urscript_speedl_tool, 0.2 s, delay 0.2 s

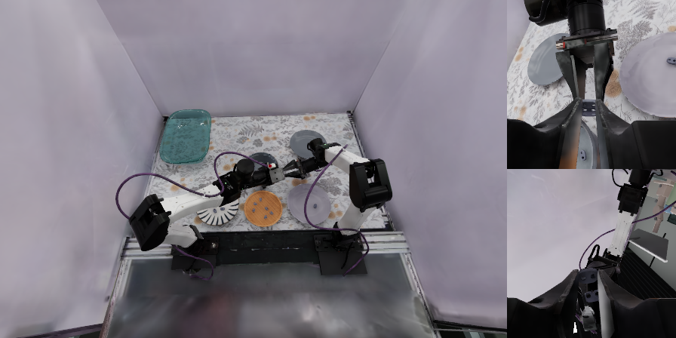R 106 771 436, -90 39 -18, 28 22 -93, 20. L 91 722 411, 91 22 35, 24 41 -88, 15. Camera 941, -2 86 51, 100 2 0

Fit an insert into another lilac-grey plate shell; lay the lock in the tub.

speedl(in_tool([0.000, 0.000, 0.000, 0.00, 0.00, 0.00]), a=5) # right
rq_move(255) # right
speedl(in_tool([-0.003, -0.001, 0.002, 0.00, 0.00, 0.00]), a=5) # left
rq_move(255) # left
